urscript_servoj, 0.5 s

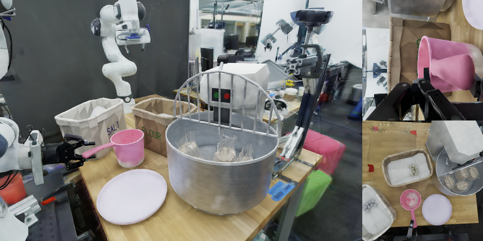R joints 52 25 24 -161 -95 90 88, 287 195 130, 96 -19 -19, -20 -4 -98, 52. Camera 218 -506 508, 54 74 -40, 80 -60 -4
servoj([0.9097, 0.4385, 0.4241, -2.8142, -1.6524, 1.5784, 1.5351])
rq_move(105)

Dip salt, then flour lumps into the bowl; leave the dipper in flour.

servoj([0.8955, 0.4404, 0.3989, -2.8340, -1.6915, 1.5779, 1.5698])
rq_move(104)
